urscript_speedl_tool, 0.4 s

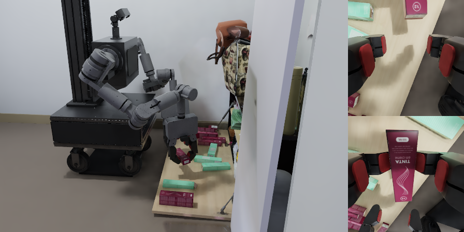R 53 862 1600, 4 99 12, -94 8 -33, 27. L 21 839 1775, 7 96 -28, -98 1 -19, 106. Camera 973, 0 34 94, 100 0 0

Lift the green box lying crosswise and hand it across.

speedl(in_tool([0.226, 0.087, -0.025, -0.17, -0.04, -0.94]), a=5) # right
rq_move(214) # right
speedl(in_tool([-0.134, -0.234, 0.004, 0.03, 0.08, 0.03]), a=5) # left
rq_move(2) # left
